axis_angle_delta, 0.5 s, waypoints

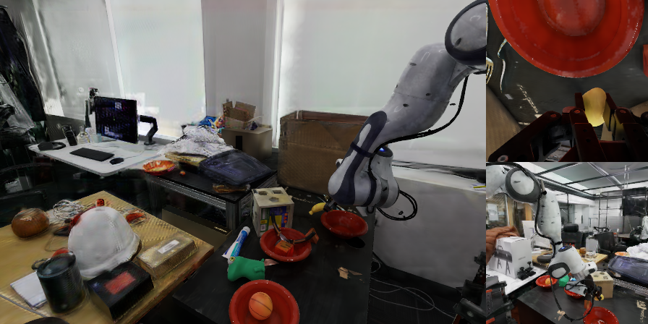R 630 -193 120, 45 -24 -86, -3 96 -28, 24. Camera 244 584 604, 71 -61 -35, -65 -76 1

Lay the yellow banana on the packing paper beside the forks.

position: 5.6 -10.4 -3.2; rotation: 0.07 -0.38 -0.92 30.5; gripper: 0.0
